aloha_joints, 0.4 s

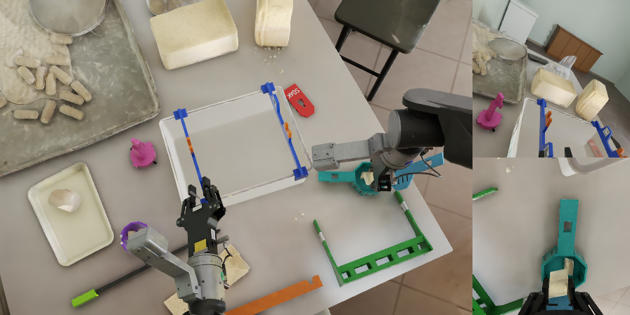R joints 105 72 -130 -110 31 53 47, 329 -335 58, -2 -4 -100, 92 -40 0, 23. L joints 19 5 35 -122 -31 15 31, 414 5 151, 92 -27 -30, -8 -84 53, 27. Camera 181 27 968, 30 -12 -94, -38 -93 0
[0.324, 0.089, 0.614, -2.129, -0.547, 0.259, 0.546, 0.38, 1.836, 1.248, -2.277, -1.915, 0.547, 0.925, 0.822, 0.32]

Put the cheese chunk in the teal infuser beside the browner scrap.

[0.196, 0.087, 0.711, -2.121, -0.487, 0.513, 0.772, 0.37, 1.832, 1.248, -2.275, -1.912, 0.550, 0.923, 0.819, 0.27]
